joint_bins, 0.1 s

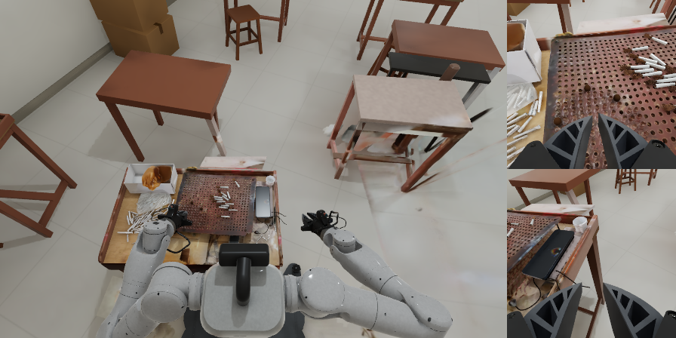R joints -6 17 -30 -131 77 7 -5, 364 -266 149, 74 37 -56, 35 -92 -14, 23. L joints 122 -51 -111 -136 -52 59 7, 373 282 142, 69 -16 -70, -20 -98 3, 16. Camera -129 -11 1255, 56 -1 -83, 1 -100 2

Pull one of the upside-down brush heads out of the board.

129 121 127 128 134 126 130 61 113 138 147 131 94 128 168 33
